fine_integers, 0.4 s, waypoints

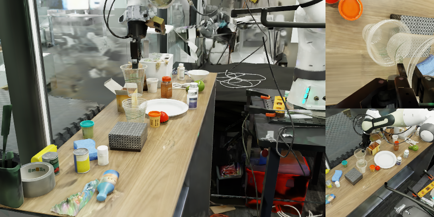R 648 225 244, -5 38 -92, -15 91 38, 6. Camera 275 1392 533, 21 -91 -35, -97 -23 0
64812,22535,24391,2427,-30536,-6117,639

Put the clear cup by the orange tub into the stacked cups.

64726,22466,22006,2429,-30502,-5819,631
